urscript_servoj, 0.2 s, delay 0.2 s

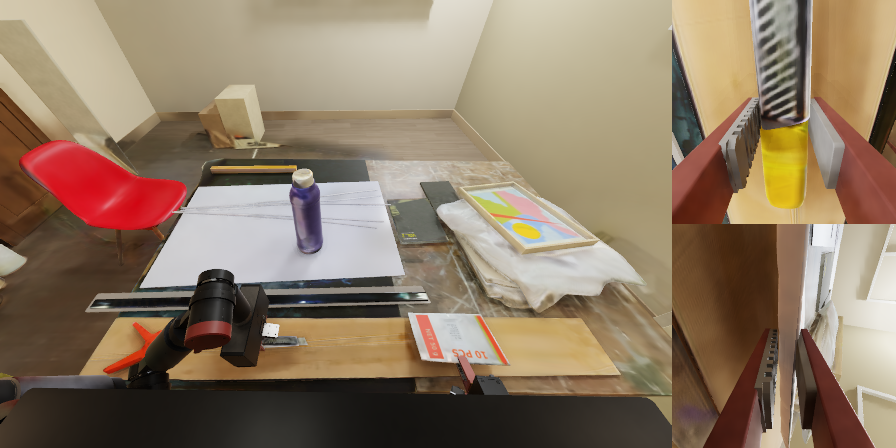R joints 26 -97 -92 -115 4 -15 -100, 233 -287 62, 91 -8 -40, 40 0 91, 10. L joints -101 -95 158 -129 -12 136 13, 283 187 46, 0 0 -100, -100 -2 0, 27. Torso joints 492. Base. Head 0 47. Camera 109 0 659, 68 1 -73, 1 -100 0
servoj([0.4620, -1.7000, -1.5987, -2.0120, 0.0640, -0.2551, -1.7473]) # right
rq_move(220) # right
servoj([-1.7580, -1.6496, 2.7505, -2.2430, -0.2076, 2.3736, 0.2274]) # left
rq_move(157) # left
set_torso([0.492])
set_base([0.000, 0.000, 0.0000])
set_head([0.0003, 0.8193])

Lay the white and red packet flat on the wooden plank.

servoj([0.4841, -1.6806, -1.5962, -1.9621, 0.0838, -0.2785, -1.7159]) # right
rq_move(169) # right
servoj([-1.7070, -1.6379, 2.7446, -2.2093, -0.1371, 2.3171, 0.2882]) # left
rq_move(170) # left
set_base([0.000, 0.000, -0.0003])
set_head([0.0000, 0.8166])
